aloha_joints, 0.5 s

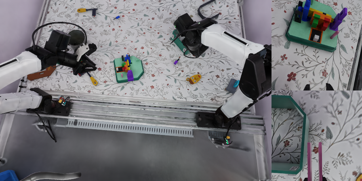R joints 35 101 74 -58 29 81, 321 -272 106, 35 -35 -87, -73 -68 -2, 15. L joints -24 66 32 -24 38 22, 188 198 100, 11 -73 -68, -87 -40 28, 18. Camera -154 -21 854, 31 2 -95, 8 -100 1
[-0.427, 1.152, 0.556, -0.427, 0.663, 0.376, 0.20, 0.609, 1.759, 1.288, -1.005, 0.506, 1.413, 0.16]

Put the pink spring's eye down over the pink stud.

[-0.427, 1.152, 0.556, -0.427, 0.663, 0.376, 0.19, 0.781, 1.878, 1.484, -1.037, 0.481, 1.278, 0.00]
